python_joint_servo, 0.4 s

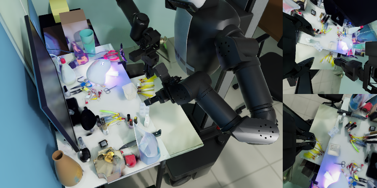R joints 91 -128 -67 -144 -146 14 -72, 215 -101 140, 6 6 -100, 36 -93 -3, 1. L joints -21 65 -30 -154 63 69 -7, 262 74 184, 17 -59 -79, -96 -27 0, 92. Camera 567 702 1047, -23 -60 -77, -93 36 0
right.servo_j([1.581, -2.233, -1.173, -2.509, -2.555, 0.243, -1.261])
right.gripper.move(0.001)
left.servo_j([-0.371, 1.140, -0.520, -2.681, 1.108, 1.200, -0.124])
left.gripper.move(0.092)

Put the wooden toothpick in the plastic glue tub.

right.servo_j([1.476, -2.257, -1.220, -2.376, -2.787, 0.254, -1.286])
right.gripper.move(0.000)
